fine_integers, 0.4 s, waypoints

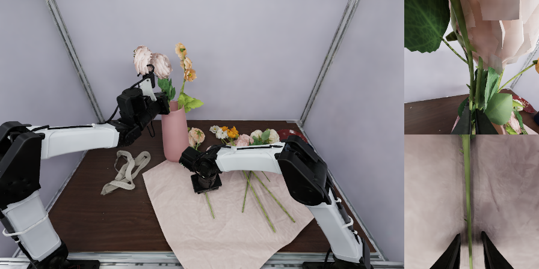R 288 -12 16, 29 5 -96, 27 -96 3, 34. L 488 137 323, 94 -35 4, -35 -91 21, 4. Camera -157 0 667, 77 0 -64, 0 -100 1
28834,-1198,1594,-30679,-4371,-4674,3351,48807,13722,32281,19287,-1414,19338,403

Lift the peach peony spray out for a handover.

29316,-689,1284,-30381,-4274,-5033,3424,48654,13412,30562,19408,-1340,19026,0
